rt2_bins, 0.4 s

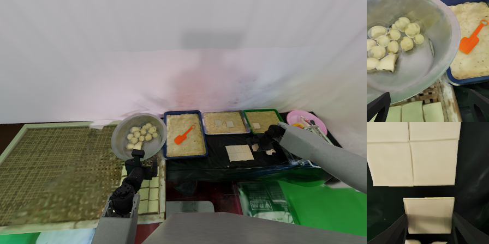R 467 -429 40, 0 1 -100, 100 5 0, 51. L 340 226 188, 78 -7 -62, -9 -100 0, 89. Base. Head 0 56. Camera 160 59 785, 55 -2 -83, -1 -100 2

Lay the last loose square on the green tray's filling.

0 132 122 152 127 125 127 117 128 128 128 128 128 128 2 128 128 128 128 128
